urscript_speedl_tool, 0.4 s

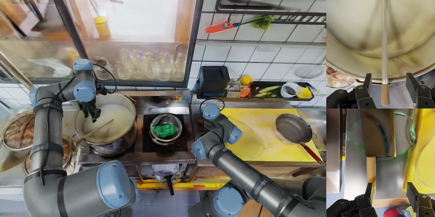R 305 937 437, 26 96 3, 96 -26 13, 50. L -373 778 469, -16 95 -26, 85 0 -52, 50. Camera 1091, 1 82 57, 100 -1 0

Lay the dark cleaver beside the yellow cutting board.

speedl(in_tool([0.000, 0.002, -0.005, 0.00, 0.00, 0.00]), a=5) # right
rq_move(108) # right
speedl(in_tool([0.000, 0.000, 0.000, 0.00, 0.00, 0.00]), a=5) # left
rq_move(109) # left
